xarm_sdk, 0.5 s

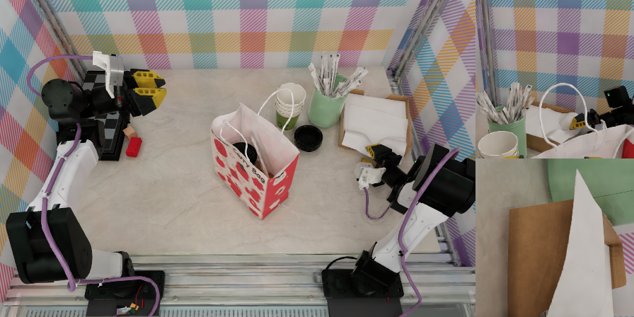R 371 -384 47, 86 42 -28, 35 -10 93, 41. L 322 169 410, 22 -97 6, -98 -22 2, 25. Camera -171 2 949, 51 1 -86, 0 -100 -1
right.set_servo_cartesian([370.7, -384.4, 47.1, 107.0, -13.4, 112.1])
right.set_gripper_position(377)
left.set_servo_cartesian([322.5, 168.7, 409.7, 15.1, -86.2, 87.7])
left.set_gripper_position(231)

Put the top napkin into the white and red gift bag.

right.set_servo_cartesian([381.0, -386.9, 53.4, 108.0, -14.5, 109.8])
right.set_gripper_position(143)
left.set_servo_cartesian([322.4, 168.6, 409.8, 14.7, -86.3, 88.0])
left.set_gripper_position(236)
